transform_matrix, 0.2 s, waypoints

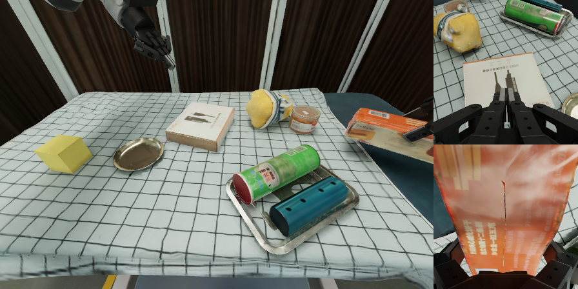R 448 -416 109, 29 40 -87, -83 56 -2, 84. L 619 178 206, -31 -64 -70, -89 45 0, 1. Camera 86 -2 340, 77 6 -64, 7 -100 -2
right matrix: -0.477 -0.831 0.286 0.448 -0.729 0.556 0.399 -0.416 -0.490 -0.018 -0.871 0.109; gripper: 0.084
left matrix: -0.316 -0.895 -0.315 0.619 -0.630 0.446 -0.636 0.178 0.709 -0.003 -0.705 0.206; gripper: 0.001

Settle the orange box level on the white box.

right matrix: -0.484 -0.829 0.280 0.436 -0.717 0.559 0.416 -0.405 -0.502 0.000 -0.865 0.133
left matrix: -0.317 -0.893 -0.319 0.619 -0.628 0.450 -0.635 0.178 0.711 -0.001 -0.704 0.206; gripper: 0.000
